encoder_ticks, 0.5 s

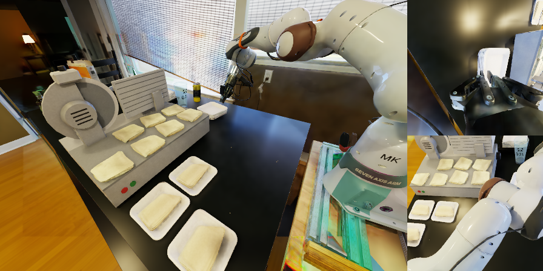R joints -36 66 0 -51 31 99 -34, 662 -315 72, 10 55 -83, 16 81 56, 17. Camera 198 494 473, 50 -63 -59, -80 -60 -4
1643,2794,2047,1471,2402,3172,1662,17

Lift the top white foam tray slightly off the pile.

1634,2825,2056,1523,2402,3152,1682,17
